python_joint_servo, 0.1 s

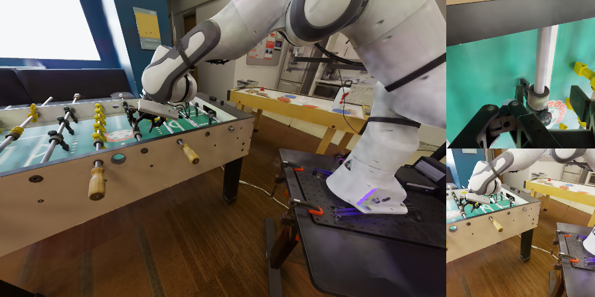R joints -5 51 0 -79 17 159 29, 848 -80 127, 50 6 -86, 66 62 42, 55. Camera 415 423 415, 11 -83 -55, -98 -17 5
arm.servo_j([-0.095, 0.890, -0.006, -1.387, 0.294, 2.778, 0.509])
arm.gripper.move(0.055)

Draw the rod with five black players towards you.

arm.servo_j([-0.101, 1.102, 0.005, -1.144, 0.286, 2.773, 0.498])
